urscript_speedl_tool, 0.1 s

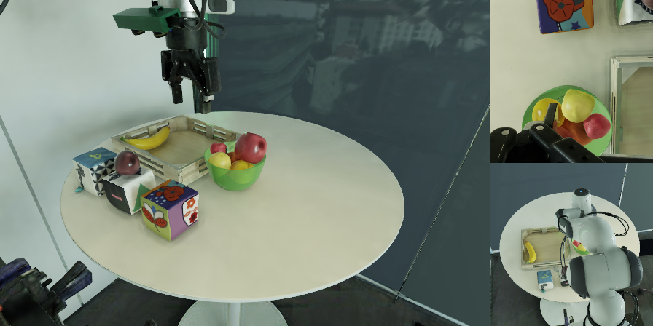R -104 172 534, 1 100 0, -75 0 66, 88. Camera 387, 2 49 87, 100 -3 0

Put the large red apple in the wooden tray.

speedl(in_tool([-0.128, -0.072, 0.007, 0.00, 0.00, 0.00]), a=5)
rq_move(0)
